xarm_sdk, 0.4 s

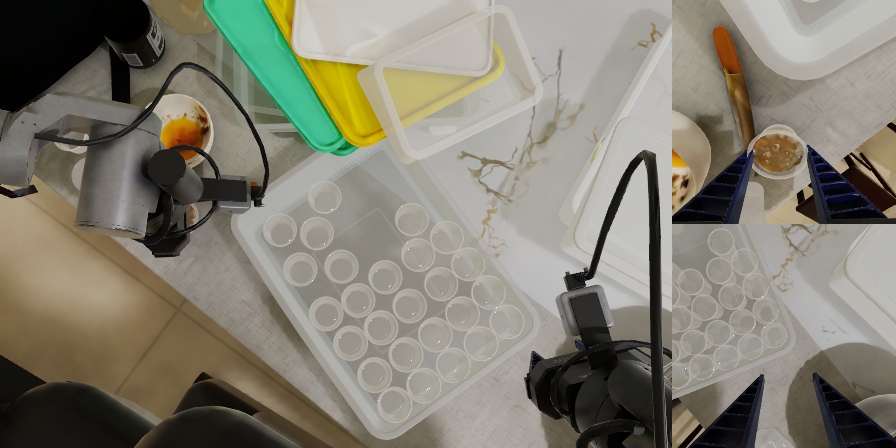R 321 -225 151, 27 26 -93, 71 -71 1, 50. L 236 261 27, 2 -3 -100, -83 -56 0, 53. Camera 200 -5 965, 14 8 -99, 51 -86 0
right.set_servo_cartesian([321.3, -225.1, 150.8, 179.6, -21.9, 45.0])
right.set_gripper_position(410)
left.set_servo_cartesian([236.2, 260.6, 26.5, 180.0, -1.8, -56.2])
left.set_gripper_position(436)

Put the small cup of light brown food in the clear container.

right.set_servo_cartesian([321.3, -225.3, 150.7, 179.5, -21.9, 45.1])
right.set_gripper_position(403)
left.set_servo_cartesian([236.7, 260.1, 89.1, 180.1, -1.9, -56.2])
left.set_gripper_position(420)
